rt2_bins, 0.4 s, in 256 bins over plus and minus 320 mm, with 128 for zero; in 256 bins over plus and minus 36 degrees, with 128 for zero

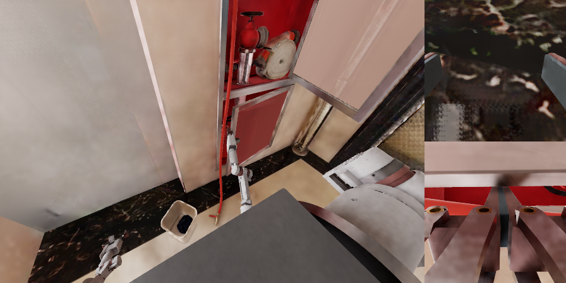R 675 -451 702, 89 -46 0, 1 1 -100, 0. L 644 405 131, 74 2 -67, 0 -100 -2, 78. Base. Head -29 41. Camera 102 -27 1220, 66 -35 -66, -47 -88 0

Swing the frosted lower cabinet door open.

0 112 123 128 129 128 113 255 128 128 128 128 128 128 0 128 129 129 128 128
